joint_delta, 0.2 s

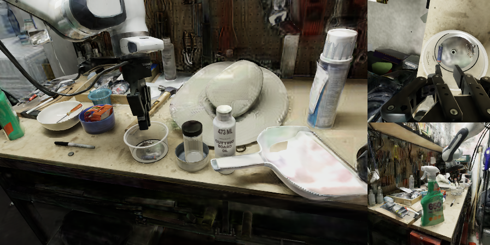R joints -5 22 -30 -108 -6 118 46, 454 -360 95, -31 -13 -94, 92 20 -33, 26. Camera -25 -627 449, 79 27 -56, 27 -96 -8

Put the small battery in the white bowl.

R498511501512502492495501
